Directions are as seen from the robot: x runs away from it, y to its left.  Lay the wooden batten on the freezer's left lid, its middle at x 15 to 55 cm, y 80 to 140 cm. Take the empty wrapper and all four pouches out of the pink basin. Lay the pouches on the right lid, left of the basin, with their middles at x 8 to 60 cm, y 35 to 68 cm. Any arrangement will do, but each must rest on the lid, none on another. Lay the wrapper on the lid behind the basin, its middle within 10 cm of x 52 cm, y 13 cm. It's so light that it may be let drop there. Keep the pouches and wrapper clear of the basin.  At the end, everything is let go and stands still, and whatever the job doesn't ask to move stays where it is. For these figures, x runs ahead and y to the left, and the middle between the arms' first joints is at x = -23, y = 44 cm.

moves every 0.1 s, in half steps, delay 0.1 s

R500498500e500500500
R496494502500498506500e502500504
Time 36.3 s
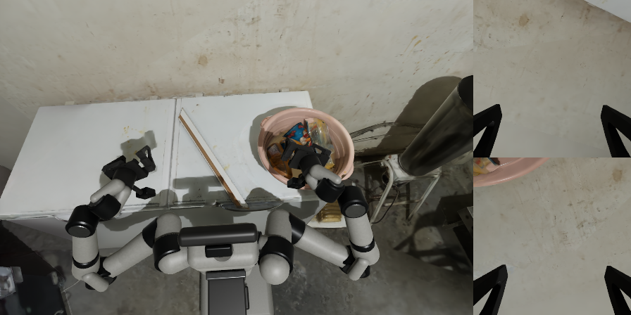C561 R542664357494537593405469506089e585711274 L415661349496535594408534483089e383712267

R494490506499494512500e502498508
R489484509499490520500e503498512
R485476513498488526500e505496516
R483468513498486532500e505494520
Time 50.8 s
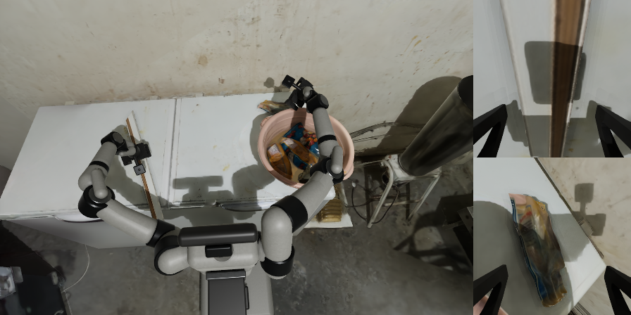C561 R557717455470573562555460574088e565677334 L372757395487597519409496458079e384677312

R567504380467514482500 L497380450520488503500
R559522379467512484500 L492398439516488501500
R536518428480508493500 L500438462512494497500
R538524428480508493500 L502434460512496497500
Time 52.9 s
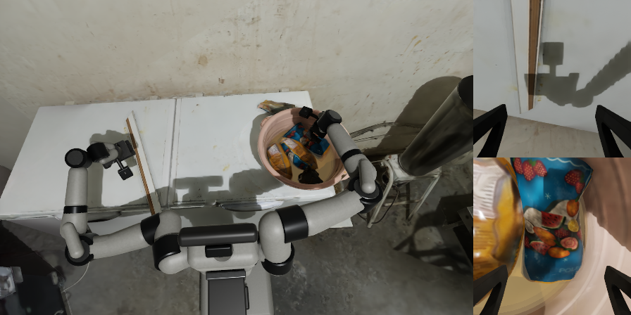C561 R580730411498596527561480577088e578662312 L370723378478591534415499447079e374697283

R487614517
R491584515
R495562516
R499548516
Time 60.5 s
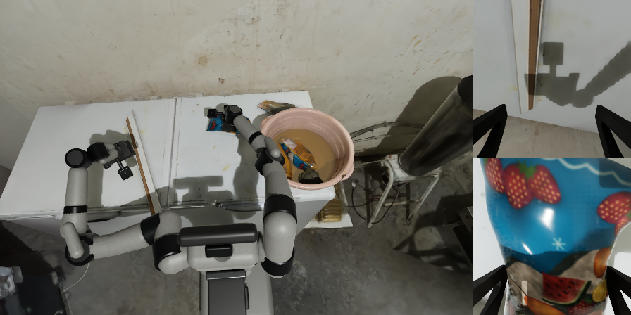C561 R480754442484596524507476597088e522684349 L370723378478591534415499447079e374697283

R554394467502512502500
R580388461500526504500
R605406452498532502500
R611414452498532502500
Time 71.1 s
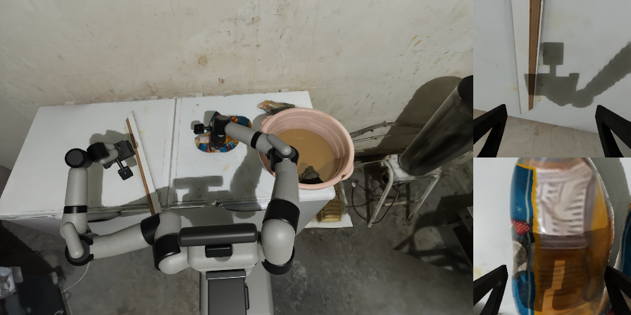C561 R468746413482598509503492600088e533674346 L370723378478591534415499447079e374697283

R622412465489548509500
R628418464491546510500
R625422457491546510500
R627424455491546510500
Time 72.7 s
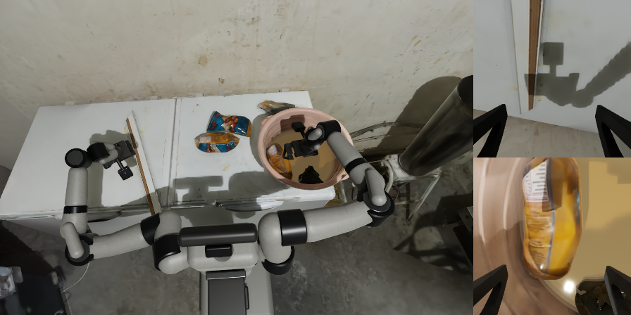C561 R550729381468593515592527530088e580656301 L370723378478591534415499447079e374697283

R494500500
R494500500
R494498500
R496500500
hold
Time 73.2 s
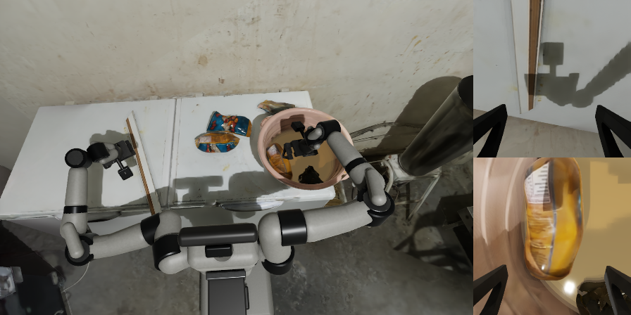C561 R550729381467593515591527530088e580657302 L370723378478591534415499447079e374697283

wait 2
R482538505500496500500
R465578512500492500500
R459602508496492498500
R470602502496496498500
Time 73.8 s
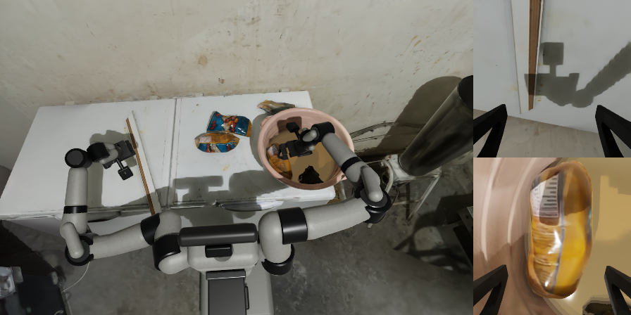C561 R544736384465592516590528534088e580659305 L370723378478591534415499447079e374697283

R482574507
R494560506
R496552506
R494550504
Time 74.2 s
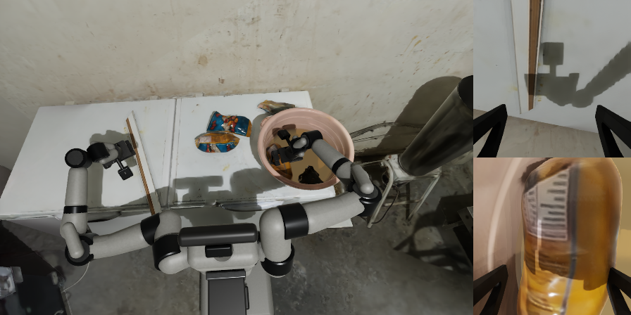C561 R539749385464592515589529535088e580666311 L370723378478591534415499447079e374697283

R498534500
R500518494
R504510494
R504510494
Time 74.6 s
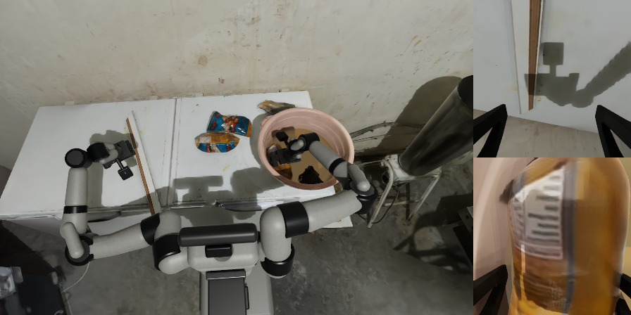C561 R538754386465592515589528535089e579668313 L370723378478591534415499447079e374697283

R504508494
R504508494
R504508494
R502506496
R502504498
hold
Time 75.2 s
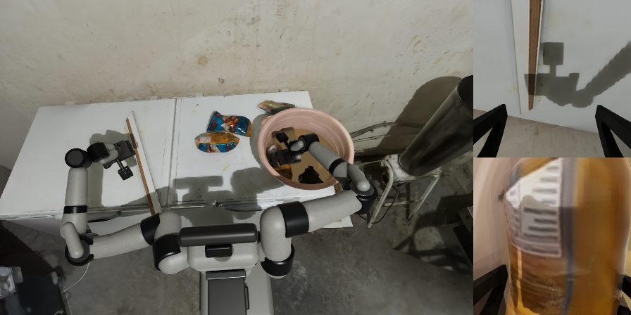C561 R538755385466593514590528534089e579669313 L370723378478591534415499447079e374697283

hold
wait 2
R502498500500500498460
R500498500500500498460
R498498502500500500460
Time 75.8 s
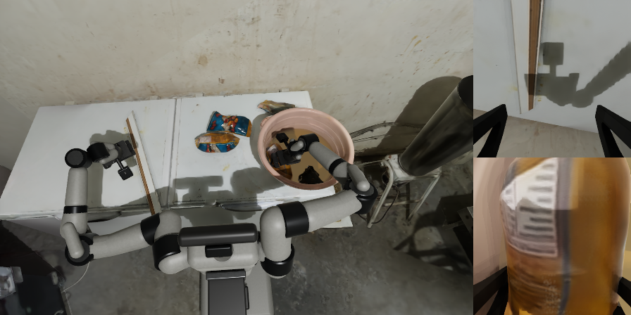C561 R539755385466593514590527535077e579669313 L370723378478591534415499447079e374697283

R500498502500500500460
R500498502500500500460
R498498500500500500460
hold
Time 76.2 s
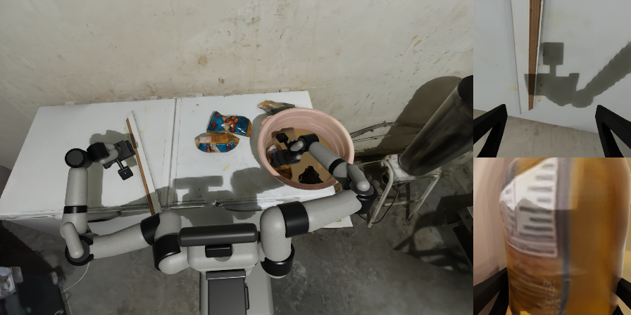C561 R538755385466593514590527535075e579668313 L370723378478591534415499447079e374697283

hold
R504462500
R508424500
R512378507504492500490
R515344519510484501490
R507332522514472501490
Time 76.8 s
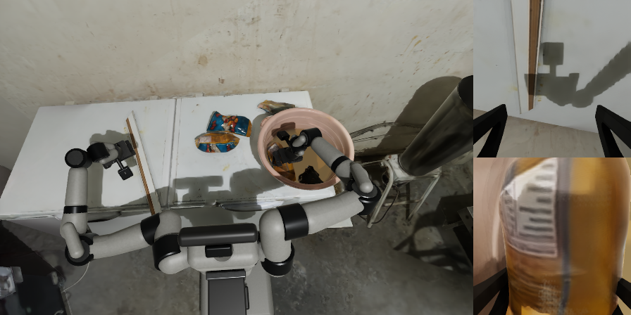C561 R540743382466594508588528537075e579664311 L370723378478591534415499447079e374697283

R497340516512464501490
R457362508510454499490
R426378506510450499490
R381416505510448501490
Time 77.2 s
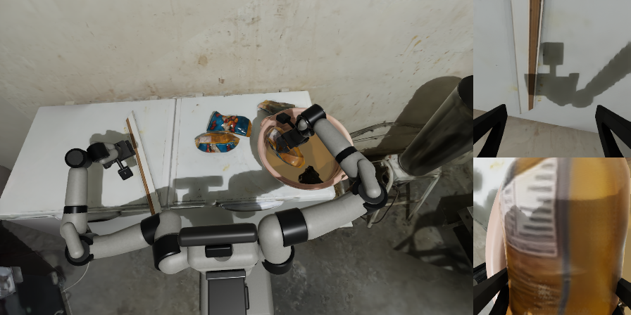C561 R538717384466594504576525560075e577656310 L370723378478591534415499447079e374697283

R362446504510452501490
R357476506508456498490e445484557
R358488504506460498490e436482558
R357490506508462500490
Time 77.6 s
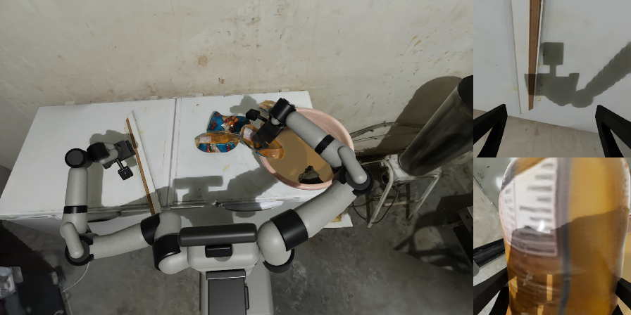C561 R512711384467594495554523581075e569654320 L370723378478591534415499447079e374697283

R357490508510462501490
R363512508510460501490
R367528506508460500490e419502551
R376548501506458500490e417510547
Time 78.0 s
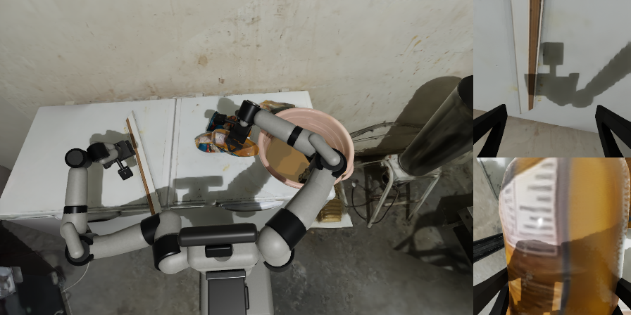C561 R485714385470595491531519593075e555656332 L370723378478591534415499447079e374697283

R384558501506458500490
R394570504506460500490
R406590500504462500490
R416600499502462500490
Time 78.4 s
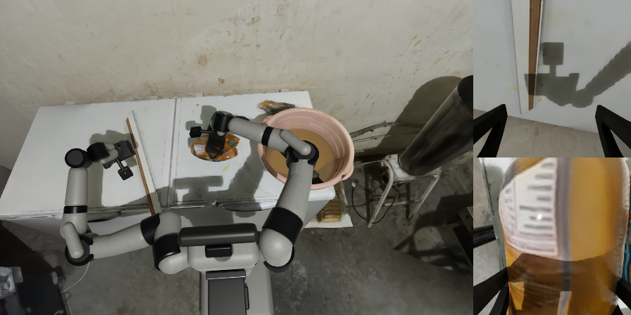C561 R464730385475596486504515599075e539662341 L370723378478591534415499447079e374697283

R420598499504464500490
R434576500504478502490
R446556499500492502490
R460536504
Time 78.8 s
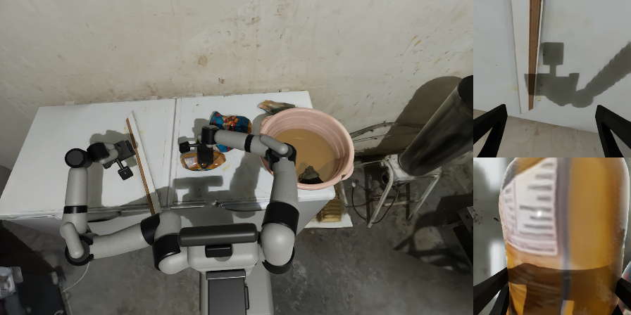C561 R451750384479596482486516598075e528672347 L370723378478591534415499447079e374697283

R467528508
R482510505
R490498505
R494492508
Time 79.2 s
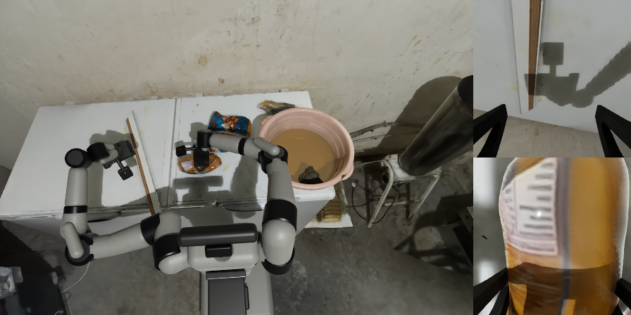C561 R447756384479596481486516598075e523677348 L370723378478591534415499447079e374697283

R494492506
R494492506
R494492506
R494492506
R496492506
R498492504
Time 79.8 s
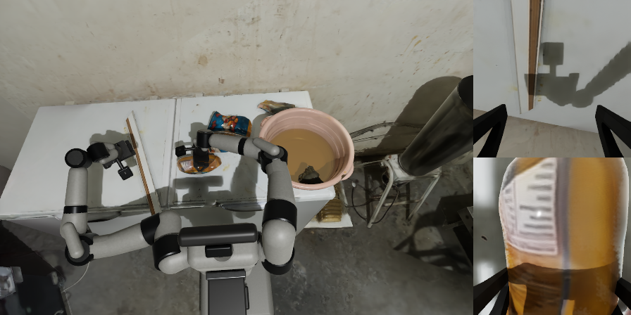C561 R446756384479596482485516598075e523677348 L370723378478591534415499447079e374697283

R498494504
R500496506
R502496504
hold
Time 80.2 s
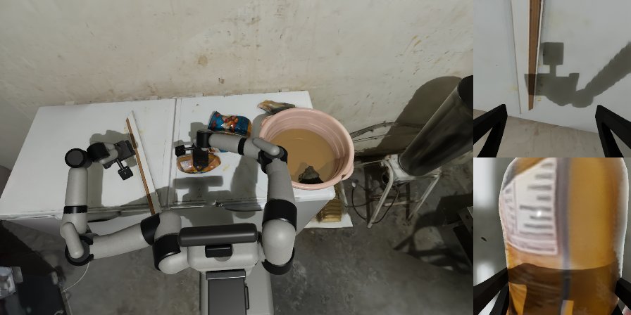C561 R446755385478596482485515598075e522677348 L370723378478591534415499447079e374697283

hold
hold
hold
R500500500500500500516
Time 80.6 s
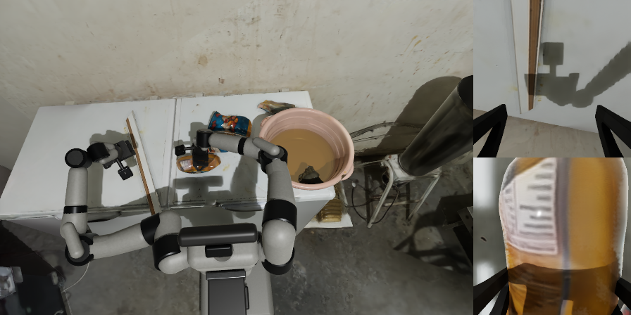C561 R446755385478596482485515598075e522677348 L370723378478591534415499447079e374697283

R500500500500500500516
R500500500500500500514
R504508494
R504514492
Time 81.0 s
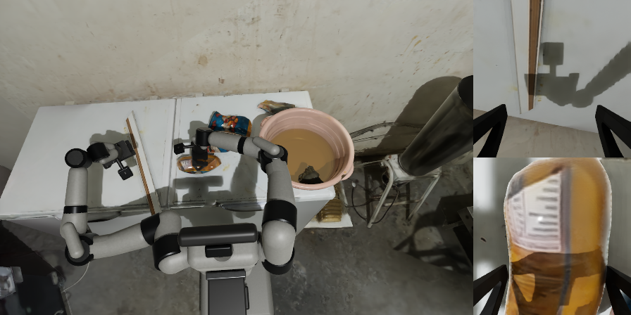C561 R445753386477596484485513598088e522676348 L370723378478591534415499447079e374697283

R502510494
R504508496
R504506498
R502504498
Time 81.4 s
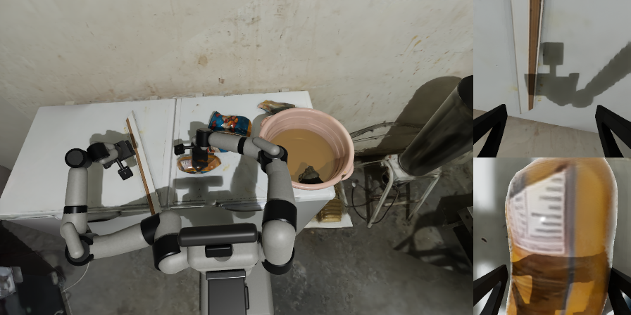C561 R445754385477596483485514598088e523676348 L370723378478591534415499447079e374697283

R516462503
R531418510
R570394508500500496500
R596392504502500492500
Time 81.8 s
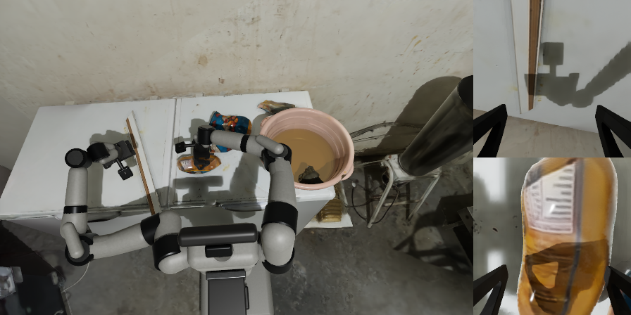C561 R449746385478596482483514598088e527671346 L370723378478591534415499447079e374697283

R617408493501500490500
R625416491501500490500
R631428488499500490500
R633434486499500490500
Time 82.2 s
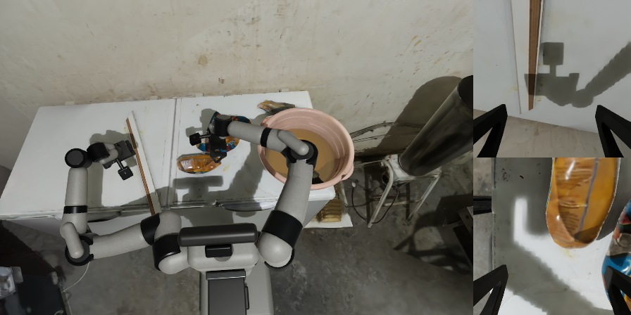C561 R471728384485597483483515597088e541656337 L370723378478591534415499447079e374697283

R637446484501500490500
R639454486501500488500
R643466486501500488500
R643476484501500490500
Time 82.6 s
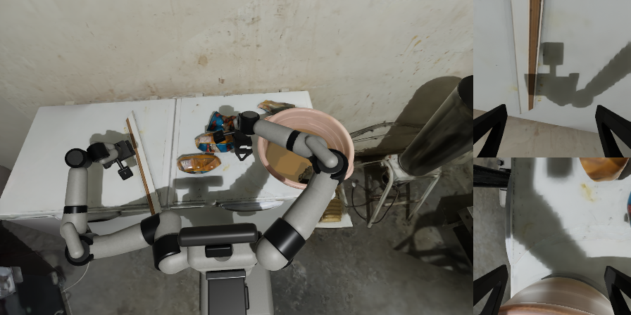C561 R498719380492598482483517597088e556646323 L370723378478591534415499447079e374697283

R645490481501500490500
R645500481501500490500
R641510480501500490500
R639518480499500490500e530498438
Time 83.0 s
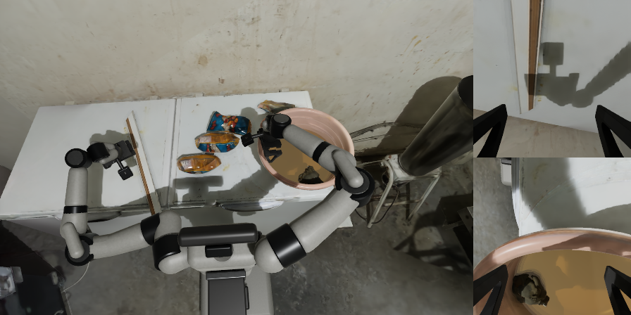C561 R526719377499598482483518597088e566644309 L370723378478591534415499447079e374697283

R638526478499500490500e523500445
R639526484501500490500
R639526486503500490500
R639532482501500490500
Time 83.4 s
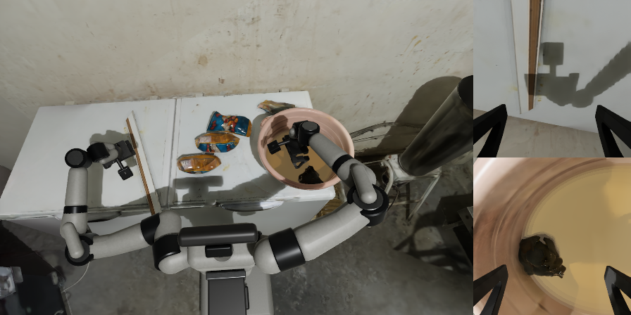C561 R553724373507598481482520596088e572645298 L370723378478591534415499447079e374697283

R585524485
R530508494
R498498504
R494496506
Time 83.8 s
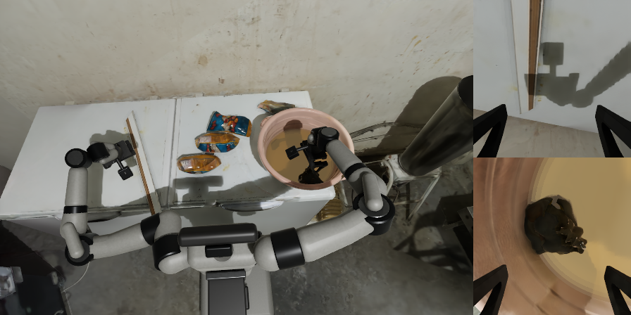C561 R569729369510597480485522597088e574647294 L370723378478591534415499447079e374697283

R496494506
R498496504
hold
hold
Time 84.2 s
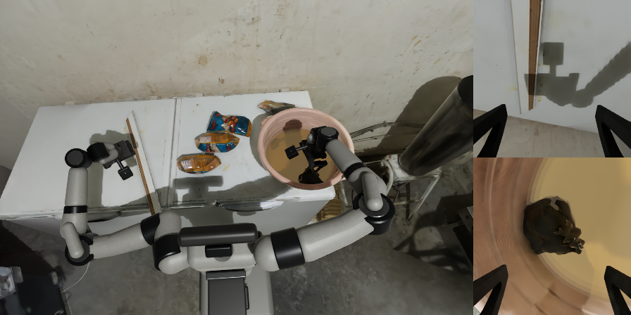C561 R568728370510598480484521596088e574647295 L370723378478591534415499447079e374697283

hold
R509542485
R520584469
R521604457
R524598459
R513568479
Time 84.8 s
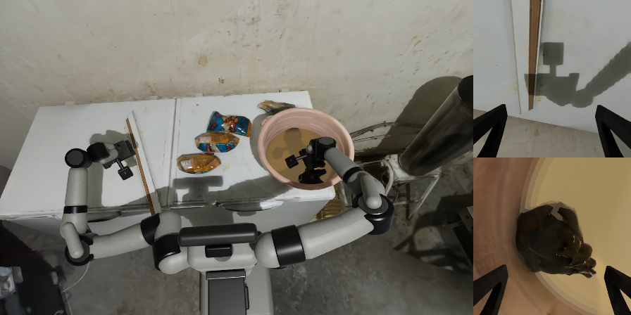C561 R570742366510598481483520596088e575649295 L370723378478591534415499447079e374697283

R507552486
R507546488
R507548488
R507534490
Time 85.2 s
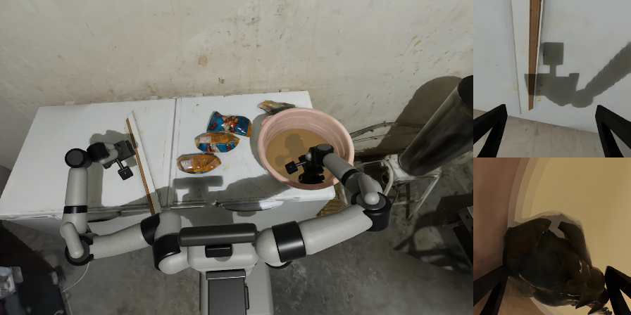C561 R571751365510598482483519597089e576652298 L370723378478591534415499447079e374697283

R504524492
R505510490
R507510490
R507510490
R507510490
R507508490
R507508490
R504508492498500500460
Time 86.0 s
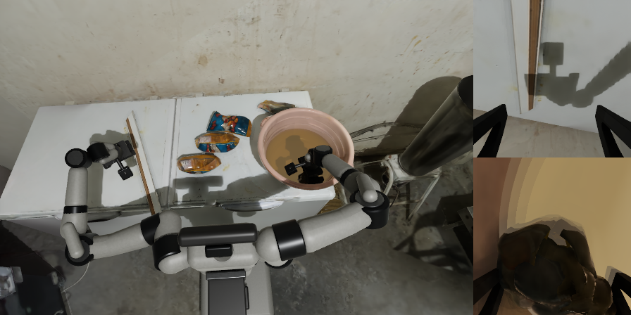C561 R571753365510598483483519597089e576653299 L370723378478591534415499447079e374697283

R504508492498500500460
R502502500500500500460
R502500500500500500460
R502500500500500500460
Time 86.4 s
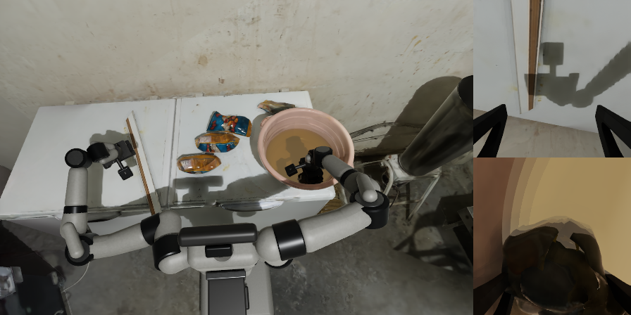C561 R572754364510598481483520596069e576653299 L370723378478591534415499447079e374697283

R502500500500500500460
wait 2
R490464501
R478426505
R461382510502494500490
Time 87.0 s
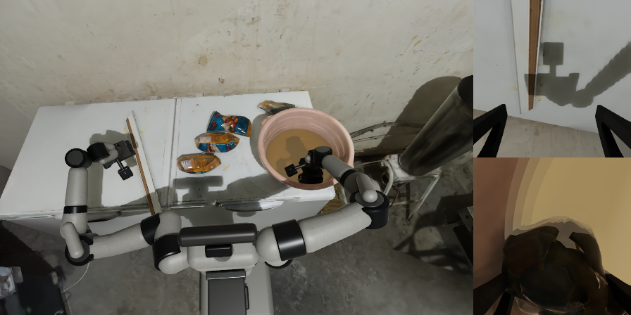C561 R571753363510597480483522596069e576652298 L370723378478591534415499447079e374697283

R457350523508490502490
R446342531512482503490
R436348526512478503490
R415368519510474505490
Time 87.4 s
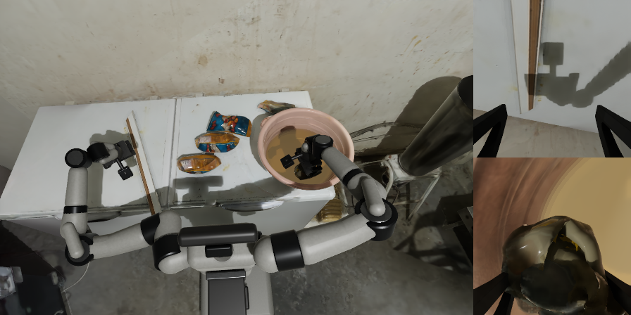C561 R562730364511598481475521594069e574646291 L370723378478591534415499447079e374697283

R401382520510472505490
R381408521510472503490
R362430522508470502490
R355456517506472502490
